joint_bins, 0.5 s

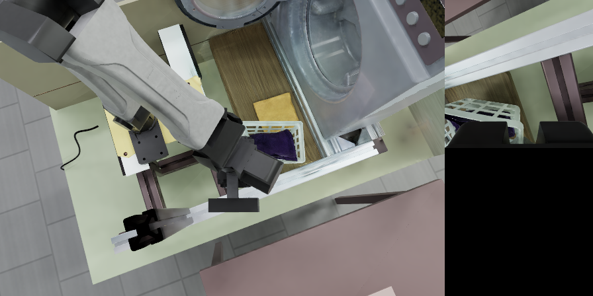R joints -49 85 37 -30 -7 61, 195 -138 90, 22 -8 -97, -92 32 -23, 5. Camera 108 -246 718, 7 19 -98, 94 -34 0

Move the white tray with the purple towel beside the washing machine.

211 113 115 130 139 177 0
